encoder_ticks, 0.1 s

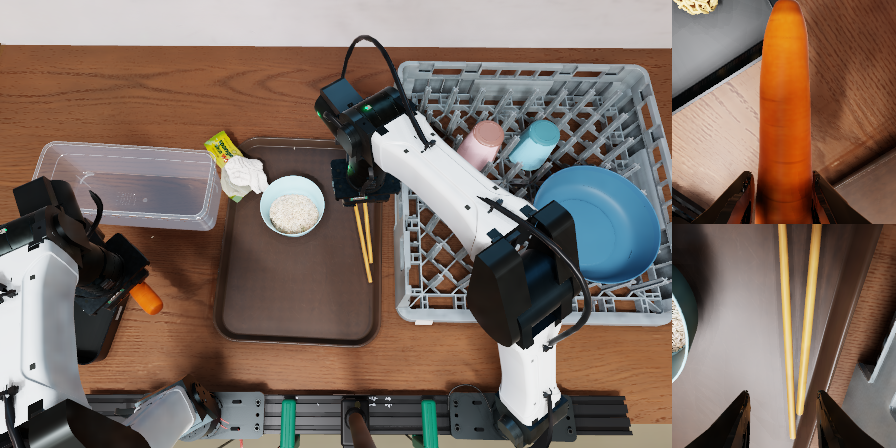R joints 36 124 108 -72 -2 27, 351 -7 105, 0 4 -100, 12 -99 -3, 30. L joints 28 77 55 -66 1 -20, 199 357 122, 4 3 -100, 74 -68 1, 26. Camera 63 34 792, 33 0 -94, 0 -100 0
2455,3463,3277,1226,2029,2356,30,2361,2929,2679,1295,2057,1818,26

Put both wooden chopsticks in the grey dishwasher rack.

2450,3489,3267,1244,2045,2358,30,2578,3020,2765,1299,2058,1863,8
